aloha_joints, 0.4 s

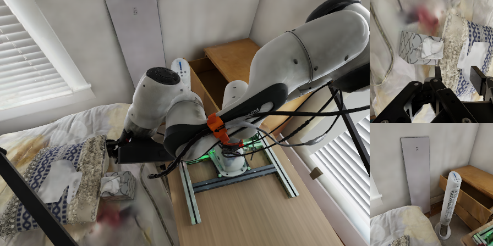R joints 71 -42 34 -159 35 149 73, -87 442 432, -5 50 -87, -5 87 50, 44. Camera -357 301 958, 56 -14 -81, -24 -97 0
[1.239, -0.735, 0.601, -2.777, 0.619, 2.595, 1.273, 0.50]

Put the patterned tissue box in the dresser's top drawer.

[0.854, -0.784, 1.037, -2.690, 0.952, 2.631, 1.145, 0.50]
